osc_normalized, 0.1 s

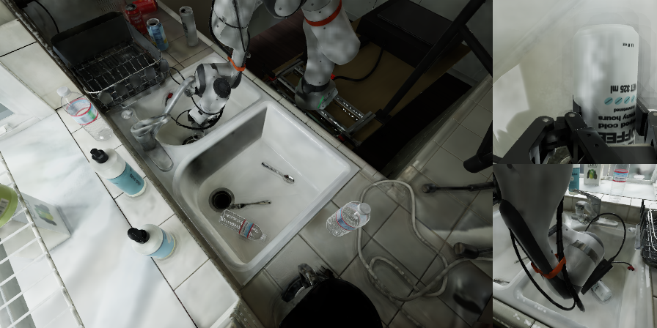R 495 -248 -177, 22 -44 -87, -78 46 -43, 50. Camera 737 434 723, -28 -36 -89, -78 62 0

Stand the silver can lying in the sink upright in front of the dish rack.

[-0.022, 0.022, 0.064, 0.000, 0.000, 0.000, -0.12]
